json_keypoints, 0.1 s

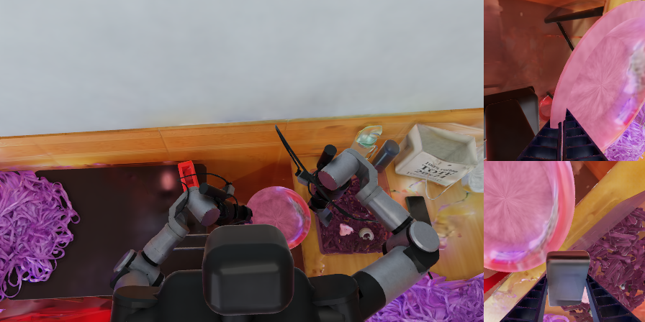R 337 -293 148, -5 10 -99, 72 -69 -11, 45. L 313 -56 81, 5 -56 -83, 7 -82 56, 4. Camera -15 -10 1331, 42 -2 -91, -5 -100 0
{"right": {"points": [342.9, -305.2, 267.0, 313.6, -270.3, 151.3, 360.1, -315.0, 144.3]}, "left": {"points": [306.5, 11.2, 180.7, 313.8, -65.8, 88.2, 312.0, -46.0, 74.7]}}

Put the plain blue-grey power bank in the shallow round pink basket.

{"right": {"points": [340.7, -273.6, 265.7, 328.6, -249.4, 148.4, 340.8, -264.9, 145.6]}, "left": {"points": [306.5, 11.3, 180.7, 313.7, -63.9, 86.9, 312.2, -47.4, 75.7]}}
